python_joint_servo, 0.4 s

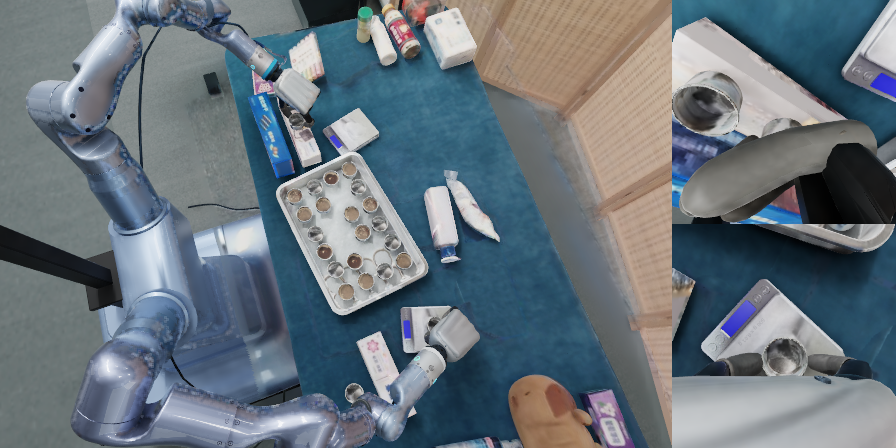R joints 51 -88 -3 -40 -94 36 40, 533 -267 42, -15 30 -94, 89 45 0, 39, tips -11 98 114, -26 133 141, -31 77 83, -45 60 77, -63 68 61. L joints -38 -74 13 -44 121 70 -36, 371 352 66, -26 -23 -94, 66 -75 0, 38, tips 13 93 120, 28 128 139, 32 74 89, 50 64 80, 65 80 68. Camera 286 -269 1062, 9 29 -95, 95 -30 0
right.servo_j([0.892, -1.532, -0.059, -0.697, -1.645, 0.634, 0.702])
right.gripper.move(0.039)
right.move_thumb(-0.011, 0.098, 0.114)
right.move_index(-0.026, 0.133, 0.141)
right.move_middle(-0.031, 0.077, 0.083)
right.move_ring(-0.045, 0.060, 0.077)
right.move_little(-0.063, 0.068, 0.061)
left.servo_j([-0.671, -1.285, 0.224, -0.774, 2.106, 1.218, -0.620])
left.gripper.move(0.038)
left.move_thumb(0.013, 0.093, 0.120)
left.move_index(0.028, 0.128, 0.139)
left.move_middle(0.032, 0.074, 0.089)
left.move_ring(0.050, 0.064, 0.080)
left.move_little(0.065, 0.080, 0.068)

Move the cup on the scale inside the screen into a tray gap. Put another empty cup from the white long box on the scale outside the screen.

right.servo_j([0.898, -1.460, -0.031, -0.817, -1.617, 0.614, 0.643])
right.gripper.move(0.022)
left.servo_j([-0.691, -1.235, 0.222, -0.849, 2.098, 1.188, -0.608])
left.gripper.move(0.022)
